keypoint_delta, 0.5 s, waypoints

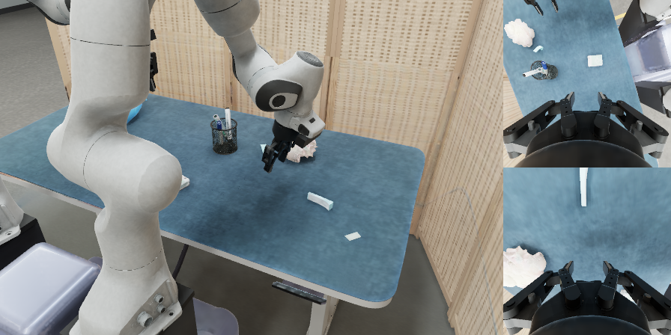R 65 609 947, -21 96 16, -61 0 -79, 62. L -309 430 1052, 18 98 -6, -69 8 -71, 50. Camera 691, 0 55 83, 100 0 0

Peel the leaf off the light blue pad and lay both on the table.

R628496417501504495492497491 L718545521469501515499502492
